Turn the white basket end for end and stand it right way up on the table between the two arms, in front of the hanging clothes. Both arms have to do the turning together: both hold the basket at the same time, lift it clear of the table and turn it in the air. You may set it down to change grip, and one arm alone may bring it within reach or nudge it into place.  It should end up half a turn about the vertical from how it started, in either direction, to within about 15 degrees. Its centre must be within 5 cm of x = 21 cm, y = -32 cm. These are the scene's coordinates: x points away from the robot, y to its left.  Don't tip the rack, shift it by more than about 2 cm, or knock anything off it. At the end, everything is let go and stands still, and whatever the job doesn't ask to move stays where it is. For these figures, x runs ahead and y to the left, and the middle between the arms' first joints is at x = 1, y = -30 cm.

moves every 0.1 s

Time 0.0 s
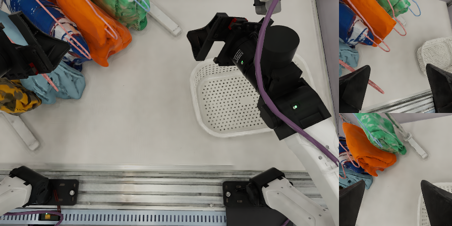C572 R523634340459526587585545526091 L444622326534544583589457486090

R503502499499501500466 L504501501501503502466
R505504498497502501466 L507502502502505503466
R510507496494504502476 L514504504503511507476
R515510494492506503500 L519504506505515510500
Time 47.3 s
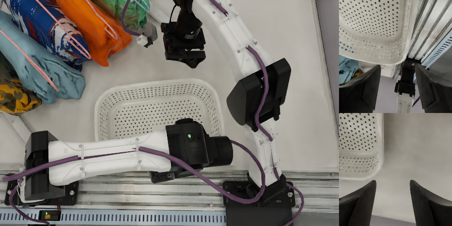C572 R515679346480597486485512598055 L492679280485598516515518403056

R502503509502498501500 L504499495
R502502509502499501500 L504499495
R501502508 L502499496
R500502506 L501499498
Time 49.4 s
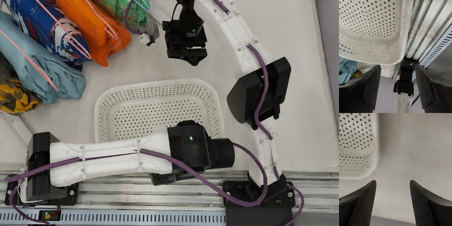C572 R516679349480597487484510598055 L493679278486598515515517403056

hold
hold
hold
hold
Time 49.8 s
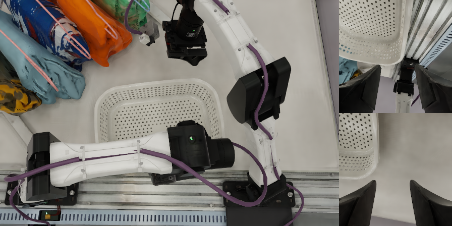C572 R516679349480597487484510598055 L493679278486598515515517403056

hold
hold
hold
hold
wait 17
done
